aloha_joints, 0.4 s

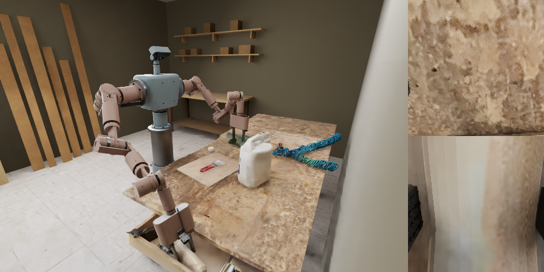R joints -42 63 82 -31 32 62 -5, 660 -548 -59, 34 0 -94, -27 -96 -10, 64. L joints -128 -81 125 -103 -34 127 -123, 454 352 105, 0 0 -100, 97 -23 0, 82. Camera 1063 -1011 662, -53 78 -34, 83 56 0
[-2.234, -1.409, 2.177, -1.794, -0.600, 2.210, -2.146, 1.00, -0.740, 1.101, 1.425, -0.536, 0.556, 1.076, -0.084, 0.78]

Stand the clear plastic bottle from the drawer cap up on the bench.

[-2.234, -1.409, 2.177, -1.794, -0.600, 2.210, -2.146, 1.00, -0.738, 1.102, 1.425, -0.533, 0.554, 1.074, -0.084, 0.40]
